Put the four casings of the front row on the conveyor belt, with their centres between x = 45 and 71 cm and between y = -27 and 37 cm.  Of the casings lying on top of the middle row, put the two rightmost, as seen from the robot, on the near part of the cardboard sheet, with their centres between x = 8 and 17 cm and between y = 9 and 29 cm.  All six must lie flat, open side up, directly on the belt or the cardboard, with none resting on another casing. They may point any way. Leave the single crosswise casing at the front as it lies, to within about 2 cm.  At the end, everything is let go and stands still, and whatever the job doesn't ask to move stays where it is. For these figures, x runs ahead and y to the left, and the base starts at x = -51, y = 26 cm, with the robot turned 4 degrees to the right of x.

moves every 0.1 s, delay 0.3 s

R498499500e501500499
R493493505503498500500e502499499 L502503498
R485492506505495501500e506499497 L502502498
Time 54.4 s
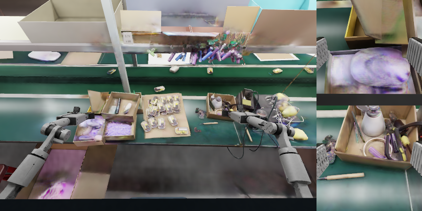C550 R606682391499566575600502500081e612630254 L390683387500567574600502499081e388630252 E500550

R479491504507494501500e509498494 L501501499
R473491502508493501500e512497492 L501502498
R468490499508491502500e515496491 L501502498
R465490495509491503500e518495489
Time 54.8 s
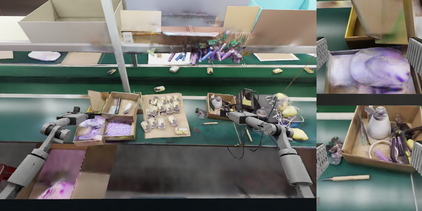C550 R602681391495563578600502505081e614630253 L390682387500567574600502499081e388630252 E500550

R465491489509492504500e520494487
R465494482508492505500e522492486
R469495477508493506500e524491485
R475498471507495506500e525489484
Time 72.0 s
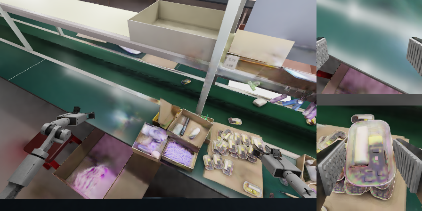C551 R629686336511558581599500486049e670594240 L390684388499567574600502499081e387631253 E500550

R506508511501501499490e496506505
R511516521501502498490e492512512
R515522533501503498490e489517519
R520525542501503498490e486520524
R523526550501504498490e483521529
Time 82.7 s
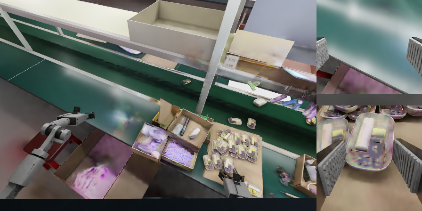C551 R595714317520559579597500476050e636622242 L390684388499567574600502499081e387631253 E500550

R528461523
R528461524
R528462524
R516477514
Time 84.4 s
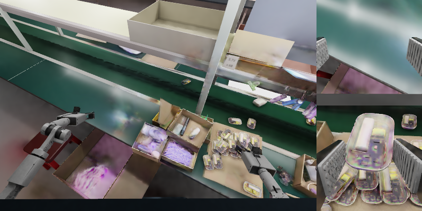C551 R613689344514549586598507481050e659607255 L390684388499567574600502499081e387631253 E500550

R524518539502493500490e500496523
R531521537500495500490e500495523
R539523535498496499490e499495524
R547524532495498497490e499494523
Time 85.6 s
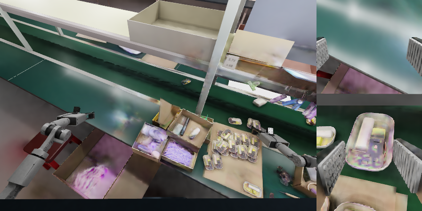C551 R664714381510556582599503486050e658601281 L390684388499567574600502499081e387631253 E500550

R508499501e501498502
R502499501
hold
hold
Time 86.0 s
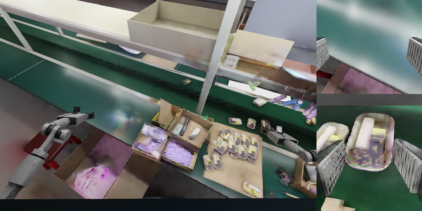C551 R675714382515559579598500481050e658600284 L390684388499567574600502499081e387631253 E500550

hold
R500506500
R499512500
R498514501
R498514501
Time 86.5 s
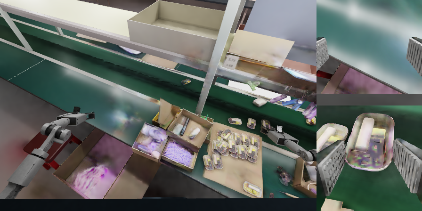C551 R675715383515559579598500481050e657601284 L390684388499567574600502499081e387631253 E500550

R499510501
R499508501
R499508501
R499504501500500500514
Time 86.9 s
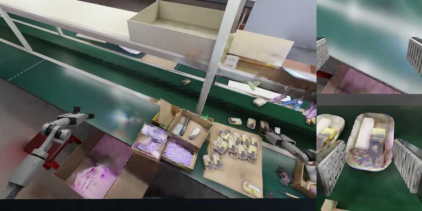C551 R675720383515559579598500481050e650605288 L390684388499567574600502499081e387631253 E500550

R498501501500500500512
R500500500500500500511
hold
hold
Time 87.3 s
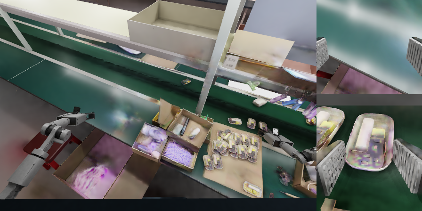C551 R674722383515559579598501481053e644608291 L390684388499567574600502499081e387631253 E500550

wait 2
R500493500
R500487500
R500483497
R497482496
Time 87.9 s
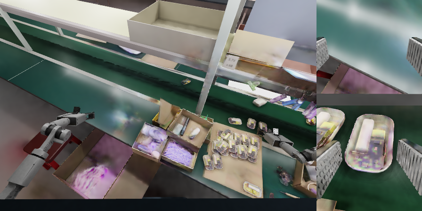C551 R674722383515559580598500481059e645607291 L390684388499567574600502499081e387631253 E500550

R485474489
R475466483
R471463479
R472463478
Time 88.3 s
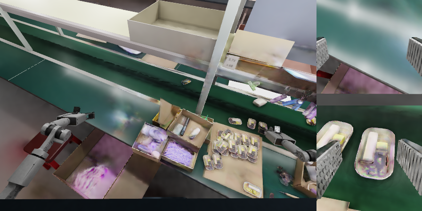C551 R672714383515558580598499482059e657601283 L390684388499567574600502499081e387631253 E500550

R470464478
R470464480
R482480488
R495495496
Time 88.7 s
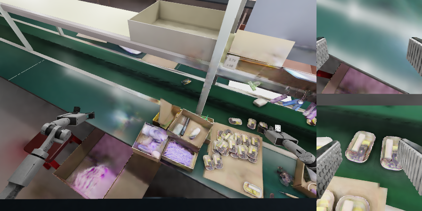C551 R660699375515558580598500481059e668595268 L390684388499567574600502499081e387631253 E500550

hold
hold
hold
R496504496e497505498
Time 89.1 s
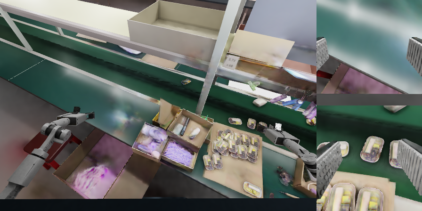C551 R653691372514558580598501482059e672590266 L390684388499567574600502499081e387631253 E500550

R484515485500502499500e489517493
R467528471500503499500e479531488
R447537458499504500500e468542482
R430538449499504500500e457549477
R414533444499504501500e447550474
R404524442499504501500e438548474
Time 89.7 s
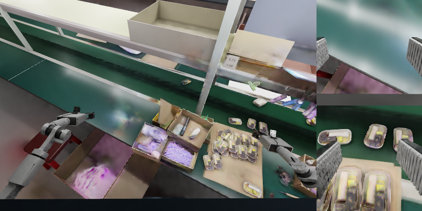C551 R645699363519558580597499478059e666598263 L390684388499567574600502499081e387631253 E500550

R398511444499504502500e433542474
R399497449500504502500e431534476
R407486456500503502500e434526479
R421480465500503502500e443517483
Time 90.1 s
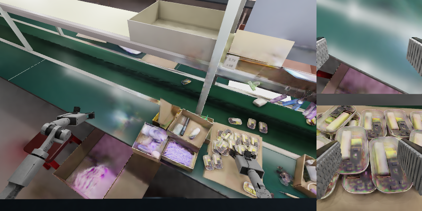C551 R605710337525558578596498471059e641619251 L390684388499567574600502499081e387631253 E500550

R442481474501503502500e456511488
R465487485e474505493
R486495495e491501497
R498499499
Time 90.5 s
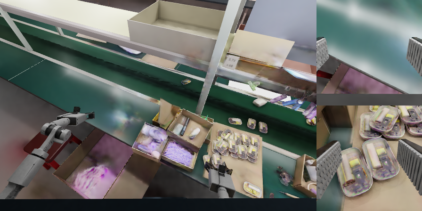C551 R574704322526558577595500468059e620628244 L390684388499567574600502499081e387631253 E500550

hold
hold
hold
hold
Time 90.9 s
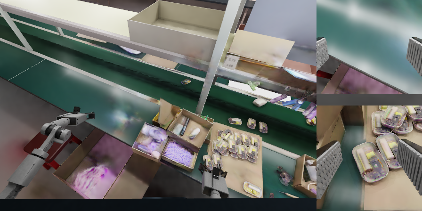C551 R568701319526558577594501467059e614629243 L390684388499567574600502499081e387631253 E500550

R499503501
R499506501
R500507500
R500507500
R499505501
R499504501
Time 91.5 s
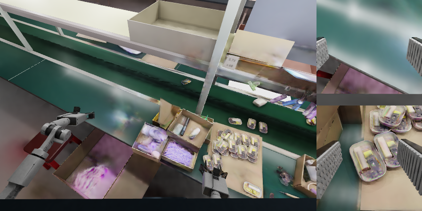C551 R569703319527558577594500467059e614629243 L390684388499567574600502499081e387631253 E500550

R500504500
R500504500
R500504500e501500507
R500504500e501500508
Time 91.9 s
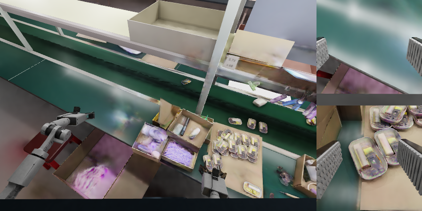C551 R569706319527558577594500467059e613630243 L390684388499567574600502499081e387631253 E500550

R499504501
R500504500
R501504500
R500504500
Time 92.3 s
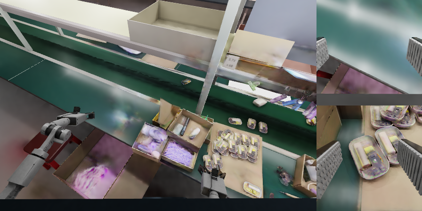C551 R569707320527558577594500467059e612630245 L390684388499567574600502499081e387631253 E500550

R500504500
R500504500
R500503500
hold
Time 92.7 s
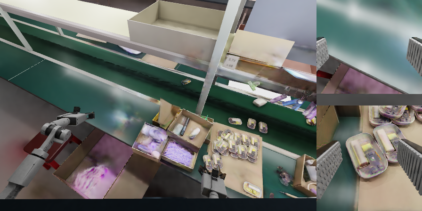C551 R570709320527558577594500467059e612630245 L390684388499567574600502499081e387631253 E500550

hold
hold
hold
R499505498499498500500
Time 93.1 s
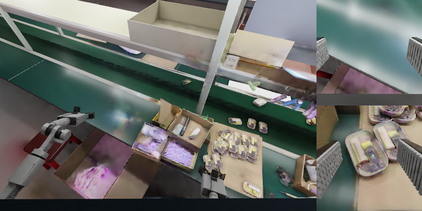C551 R570710319527558577594500467059e611630246 L390684388499567574600502499081e387631253 E500550

R498510495499496500500
R498512494500495500500
R500513494500495500500
R501513497500497500500
R501513500
R500512501
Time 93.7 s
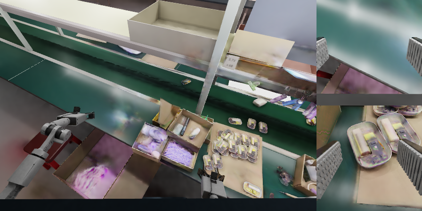C551 R569714318523558578596501472059e612630246 L390684388499567574600502499081e387631253 E500550

R500507505
R502504508
R503502511
R503500513
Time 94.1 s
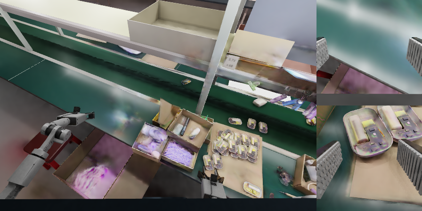C551 R569719317521558578597500474059e611630247 L390684388499567574600502499081e387631253 E500550

R502499508500500500478
R501500502500500500478
R501500500500500500483
R500500500500500500488
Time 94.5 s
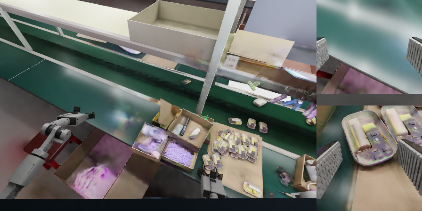C551 R570720322521558579597500474055e611630249 L390684388499567574600502499081e387631253 E500550

R500500500500500500488
R500500500500500500488
R500494500
R500487500
R502479501
R506475502e519496504
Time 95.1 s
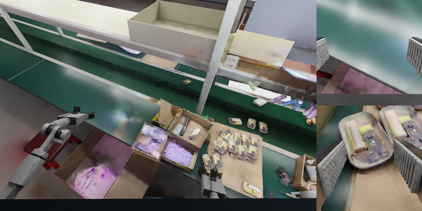C551 R570720322521558578597501474050e612630250 L390684388499567574600502499081e387631253 E500550

R518469508e531493507
R528464514
R534462516
R534462515
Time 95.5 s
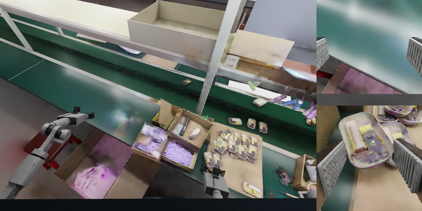C551 R572711323521559578597501474050e619628250 L390684388499567574600502499081e387631253 E500550

R534462515
R533462515
R520478509
R506494503
